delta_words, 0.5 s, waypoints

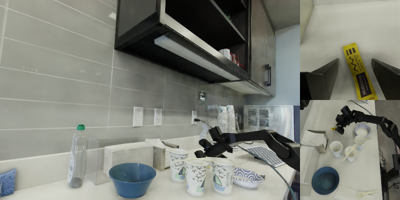R 302 272 869, -48 66 59, 79 3 61, 53. Camera 295, 0 -8 100, 100 -6 0

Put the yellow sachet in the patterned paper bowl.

R left 6 down 12 away 7 tipaway 0 close 29
